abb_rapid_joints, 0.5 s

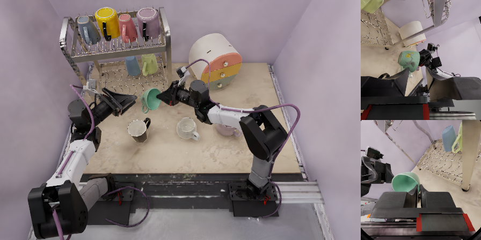R joints 37 109 65 39 -23 35, 379 96 199, 48 87 -8, 68 -43 -59, 6. L joints 8 59 30 28 47 -65, 314 198 260, 78 -63 -3, -23 -33 92, 48. Camera -114 10 858, 49 -1 -87, 0 -100 1
T_ROB_R: MoveAbsJ [37.3,109.1,65.3,39.0,-23.5,34.6], vmax, fine, tool0;
T_ROB_R: g_MoveTo 5.7;
T_ROB_L: MoveAbsJ [7.9,59.4,29.7,28.1,46.6,-65.2], vmax, fine, tool0;
T_ROB_L: g_MoveTo 48.4;

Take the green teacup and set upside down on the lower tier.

T_ROB_R: MoveAbsJ [35.0,107.4,60.0,64.2,-26.9,49.5], vmax, fine, tool0;
T_ROB_R: g_MoveTo 0.0;
T_ROB_L: MoveAbsJ [4.0,48.0,29.7,23.0,48.2,-84.6], vmax, fine, tool0;
T_ROB_L: g_MoveTo 48.3;
